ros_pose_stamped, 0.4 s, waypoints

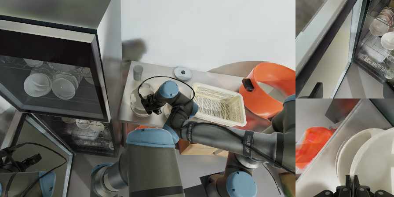R 491 -3 150, 29 11 -95, 88 36 31, 5. L 288 619 173, 49 19 -85, 36 -93 0, 88. Camera 46 195 939, 53 -20 -82, -21 -97 10
right_pose: {position: {x: 0.4914, y: -0.0025, z: 0.1501}, orientation: {x: 0.553, y: 0.819, z: 0.128, w: 0.088}}
right_gripper: {position: 0.0055}
left_pose: {position: {x: 0.2881, y: 0.6193, z: 0.1731}, orientation: {x: -0.945, y: -0.175, z: -0.271, w: 0.052}}
left_gripper: {position: 0.0876}

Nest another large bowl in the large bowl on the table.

right_pose: {position: {x: 0.4915, y: -0.0027, z: 0.1226}, orientation: {x: 0.553, y: 0.819, z: 0.127, w: 0.088}}
right_gripper: {position: 0.0000}
left_pose: {position: {x: 0.2880, y: 0.6192, z: 0.1729}, orientation: {x: -0.945, y: -0.175, z: -0.271, w: 0.052}}
